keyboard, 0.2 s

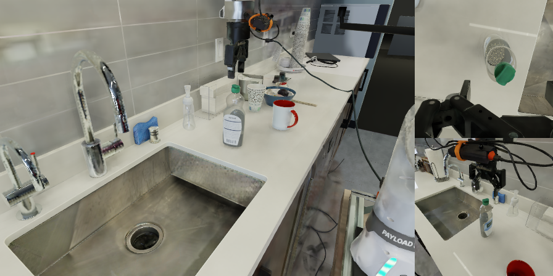R 95 216 838, 0 100 -1, -44 -1 -90, 88. Camera 477, 0 48 88, 100 0 0

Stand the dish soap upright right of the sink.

> f8
